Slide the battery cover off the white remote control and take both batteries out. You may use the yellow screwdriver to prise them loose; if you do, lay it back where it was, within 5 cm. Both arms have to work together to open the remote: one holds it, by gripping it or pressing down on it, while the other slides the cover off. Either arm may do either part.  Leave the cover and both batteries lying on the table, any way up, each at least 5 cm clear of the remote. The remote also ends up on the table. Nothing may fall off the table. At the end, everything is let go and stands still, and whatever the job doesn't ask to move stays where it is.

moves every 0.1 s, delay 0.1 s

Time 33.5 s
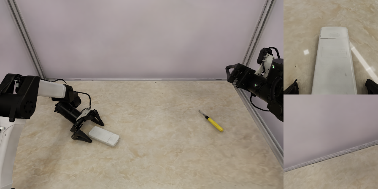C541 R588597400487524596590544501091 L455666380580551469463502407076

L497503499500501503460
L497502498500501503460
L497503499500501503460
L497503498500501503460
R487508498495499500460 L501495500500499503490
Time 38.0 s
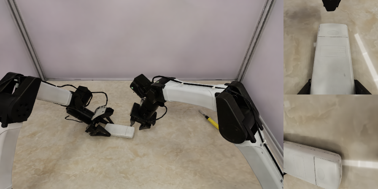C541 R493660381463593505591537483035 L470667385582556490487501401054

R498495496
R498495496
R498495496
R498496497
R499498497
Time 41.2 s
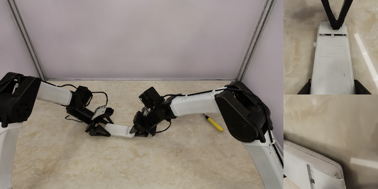C541 R489668379440580507578560480017 L469667385582557490487501401054

R532540486493502482500
R535537486492502478514
R539533486492502473509
R542529487492501471508
R543524487494500472500
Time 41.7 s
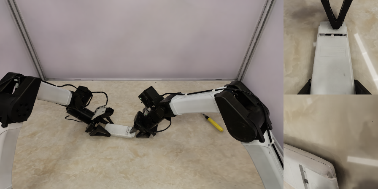C541 R491668379447585505582552478027 L470667385582557490487501401054

R545522487495500474500
R544518487495499476500
R540513490497499481500
R537508491499499485500
R529494496501498492500
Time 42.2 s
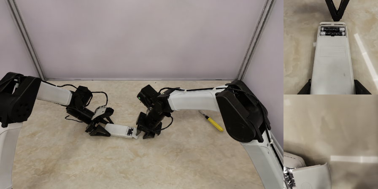C541 R498669377461592502589539478028 L470667385582557490487501401054

R528484495502499494500
R529467495502499497500
R527450498503500500500
R520453501504499501500
R515464501504499501500
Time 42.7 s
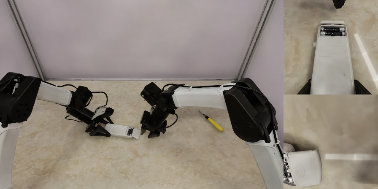C541 R504662376463593502590536477028 L470667385582557490487501401054

R511481500503499500500
R509491500
R508492501
R507492501
R507492501
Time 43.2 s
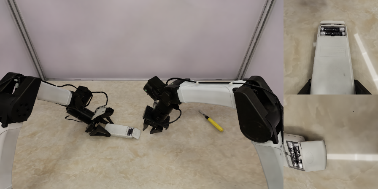C541 R505659375463593503591536478028 L470667385582557490487501401054

R506492501
R505495501
R502499500
R501503499
R500505499
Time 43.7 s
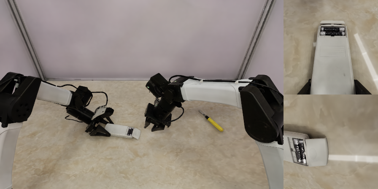C541 R507656376462593504590538479028 L470667385582557490487501401054

R500503500
R499503500
R499503500
R499502500
R499502500
R499502500
R499502500
R514498503505497498513 L495496498
R528495506510495497513 L490492497
R535492507513494496509 L488490496
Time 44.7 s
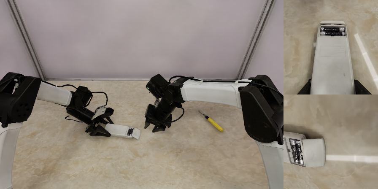C541 R510658375465594504592535481040 L470667385582556489486501401054

R539481514518493498500 L489486489
R536473520522491499500 L490481481
R531476519521491500500 L492480480
R533481519521491498500 L498478476500499501490
R535485519522490498500 L507476473
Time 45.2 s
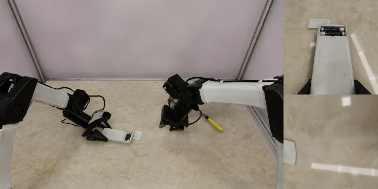C541 R526654378469594517594532494040 L467666377581557487485498401054

R533488517520491497500 L512475473503500499490
R534486518521490498500 L517476472505500498490
R532484520522490498500 L520477476506500497490
R531486519521490498500 L520477479507499495490
R534488519522490497500 L522479478507499495490
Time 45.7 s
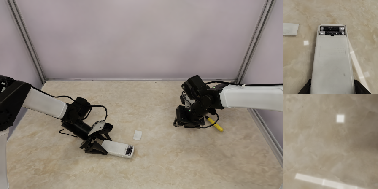C541 R541653381472591530596527508040 L471666359578559481482493402054

R535489521524489497500 L523480478508498495490
R532490519522490497500 L522481483507498495490
R533490520523490497500 L520484487507498495490
R533489522524489497500 L519487493506497495490
R529490520523489498500 L516488497506497495490
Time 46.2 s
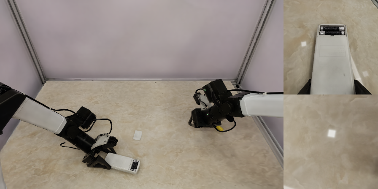C541 R559653385474585546596517522040 L477666345578559481479496402054

R531491521523488498500 L513492499505497496490
R527490521523487498500 L509494502504497497490
R525491519522487499500 L506496504503497498490
R514488516519489500500 L504496505502497499490
R508487516518490500500 L503497505501497500490
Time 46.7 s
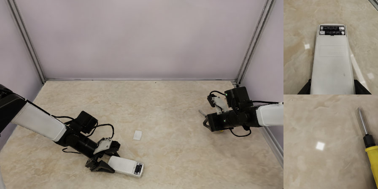C541 R572656388475579556595509531040 L480667344580558483479500402054

R505486515517490501500 L502498505501497501490
R507487514515491501500 L502498505501497501490
R509489513514493501500 L501499505501497502490
R506489512513493501500 L501499505501497502490
R502491510511494501500 L501500505500497502490
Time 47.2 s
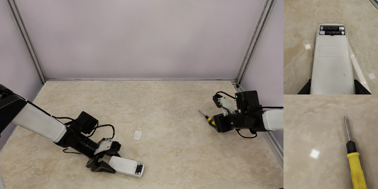C541 R577655390472573563593504537040 L480667344580558484479501402054

R502492509510494501500 L500500505500497502490
R502492509510495501500 L500501504500497502490
R504494508509495501500 L500501504500497502490
R502495507508495502500 L500501504500497502490
R499495507506496502500 L499501504500497502490
